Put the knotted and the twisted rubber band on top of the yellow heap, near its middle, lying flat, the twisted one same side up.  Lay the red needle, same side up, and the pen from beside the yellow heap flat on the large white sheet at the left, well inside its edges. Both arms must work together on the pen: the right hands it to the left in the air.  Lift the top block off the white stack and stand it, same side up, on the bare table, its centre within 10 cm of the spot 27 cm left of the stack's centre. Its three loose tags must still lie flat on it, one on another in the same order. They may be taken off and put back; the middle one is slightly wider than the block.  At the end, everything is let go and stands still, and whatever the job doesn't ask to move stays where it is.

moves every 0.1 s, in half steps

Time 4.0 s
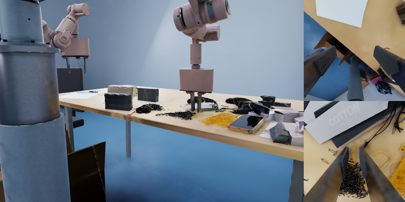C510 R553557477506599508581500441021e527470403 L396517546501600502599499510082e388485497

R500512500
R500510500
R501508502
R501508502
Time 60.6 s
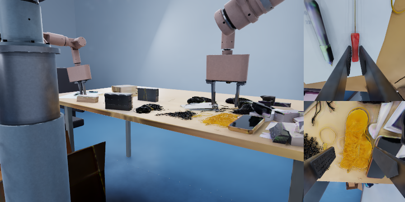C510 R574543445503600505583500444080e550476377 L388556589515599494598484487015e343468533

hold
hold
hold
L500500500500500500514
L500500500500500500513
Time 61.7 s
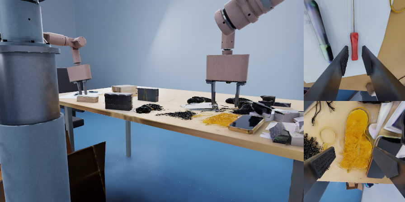C510 R574543445503600505583500444080e550476377 L388555589515599493598484487028e343468533

L501438502
L502410506
L505400513
L508400516
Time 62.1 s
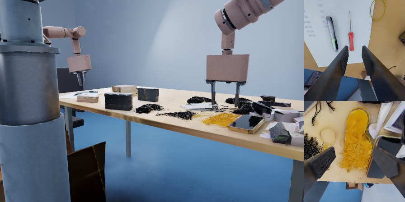C510 R574543445503600505583500444080e550476377 L389537590515599493598484487028e342462536

L509424514
L508450510
L503478503
L500494500
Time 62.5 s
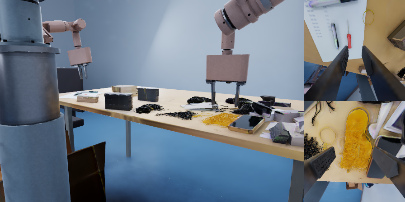C510 R574543445503600505583500444080e550476377 L390528592516599494598484487028e343457538

hold
Le508504497
Le509504497
hold
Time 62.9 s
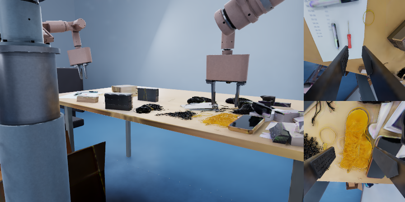C510 R574543445503600505583500444080e550476377 L390528592516599494598484487028e344458537

hold
hold
hold
hold
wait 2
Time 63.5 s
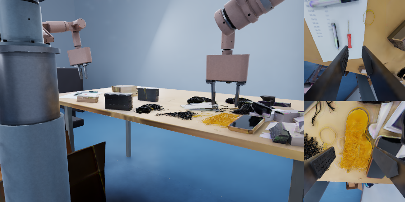C510 R574543445503600505583500444080e550476377 L390528592516599494598484487028e344458537

hold
hold
hold
hold
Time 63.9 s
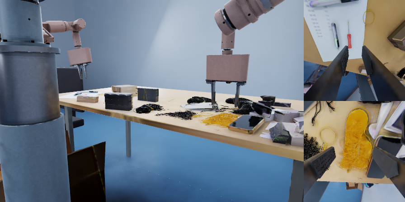C510 R574543445503600505583500444080e550476377 L390528592516599494598484487028e344458537

hold
hold
hold
hold
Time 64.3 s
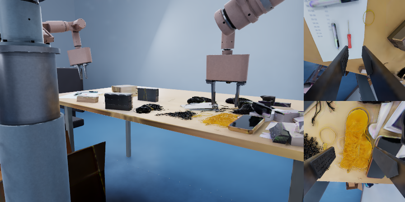C510 R574543445503600505583500444080e550476377 L390528592516599494598484487028e344458537

done
